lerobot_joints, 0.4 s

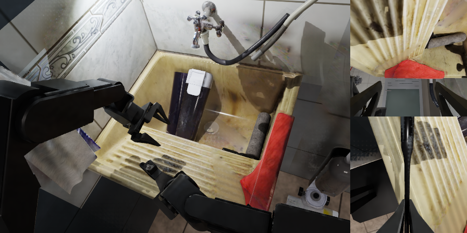R joints -95 27 95 -124 -95 -25 61, 334 11 324, 13 38 -92, 94 -33 -1, 6. L joints -52 -179 -6 79 -91 49 -46, 489 125 347, 5 -66 -75, 100 7 1, 79. Camera 211 -217 986, 44 41 -80, 43 -88 -21
{"right_j1.pos": -94.8, "right_j2.pos": 27.4, "right_j3.pos": 94.5, "right_j4.pos": -123.8, "right_j5.pos": -94.8, "right_j6.pos": -25.4, "right_j7.pos": 61.3, "right_grip.pos": 6, "left_j1.pos": -51.8, "left_j2.pos": -179.1, "left_j3.pos": -5.7, "left_j4.pos": 79.0, "left_j5.pos": -90.6, "left_j6.pos": 48.8, "left_j7.pos": -45.9, "left_grip.pos": 79}

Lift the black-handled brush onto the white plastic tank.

{"right_j1.pos": -96.3, "right_j2.pos": 35.3, "right_j3.pos": 93.8, "right_j4.pos": -114.3, "right_j5.pos": -94.8, "right_j6.pos": -4.0, "right_j7.pos": 64.0, "right_grip.pos": 0, "left_j1.pos": -51.8, "left_j2.pos": -179.1, "left_j3.pos": -5.7, "left_j4.pos": 79.0, "left_j5.pos": -90.6, "left_j6.pos": 48.8, "left_j7.pos": -45.9, "left_grip.pos": 80}
